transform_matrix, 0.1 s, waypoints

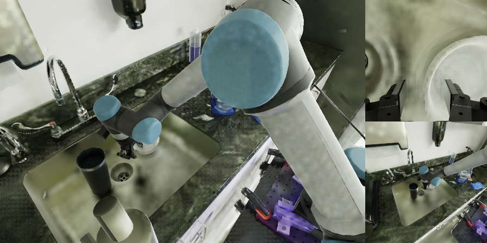R 620 214 -100, 7 -25 -97, 26 -93 26, 40. Camera 116 489 576, 49 -53 -69, -74 -67 -1
matrix: 0.964 0.255 0.072 0.620 0.265 -0.932 -0.245 0.214 0.004 0.256 -0.967 -0.100; gripper: 0.040

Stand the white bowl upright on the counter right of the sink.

matrix: 0.967 0.247 0.067 0.620 0.256 -0.935 -0.246 0.211 0.002 0.255 -0.967 -0.103; gripper: 0.000
